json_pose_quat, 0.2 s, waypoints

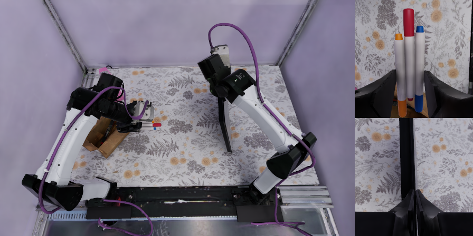R 361 -151 317, 79 -21 -58, -8 -97 24, 5. L 208 161 278, 10 -63 -77, -99 4 -17, 37. Camera -169 14 958, 51 1 -86, 0 -100 -1
{"right": {"position": [0.361, -0.151, 0.317], "rotation": [0.127, 0.888, 0.018, 0.441], "gripper": 0.005}, "left": {"position": [0.208, 0.161, 0.278], "rotation": [0.182, 0.631, -0.699, 0.283], "gripper": 0.037}}

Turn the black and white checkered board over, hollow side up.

{"right": {"position": [0.365, -0.180, 0.325], "rotation": [0.060, 0.889, -0.004, 0.453], "gripper": 0.000}, "left": {"rotation": [0.182, 0.630, -0.699, 0.284], "gripper": 0.034}}
